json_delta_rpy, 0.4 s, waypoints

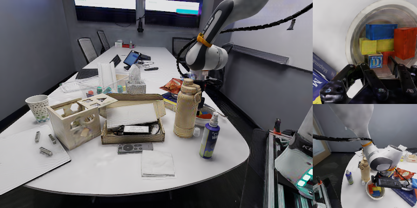R 417 -153 53, -14 14 -98, -66 72 20, 41. Camera 195 554 443, 50 -74 -45, -82 -57 5

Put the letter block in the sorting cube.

{"arm": {"position": {"x": 1.4, "y": -1.4, "z": -5.7}, "rotation": {"roll": -0.2, "pitch": -0.1, "yaw": 0.1}}}
